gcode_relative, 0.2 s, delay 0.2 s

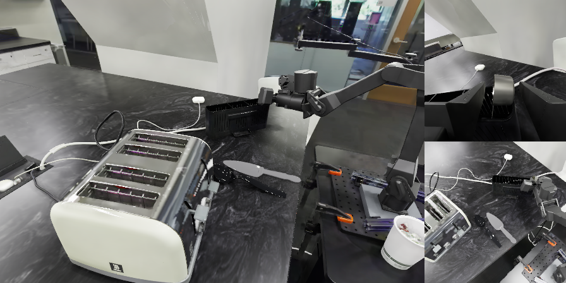R 443 -244 130, 76 -61 -21, -65 -72 -26, 49. Camera 361 618 468, 27 -79 -55, -94 -34 3

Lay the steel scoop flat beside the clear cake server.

G91 G1 X0.4 Y-0.9 Z-1.3 A0.0 B0.0 C0.0 S49.6
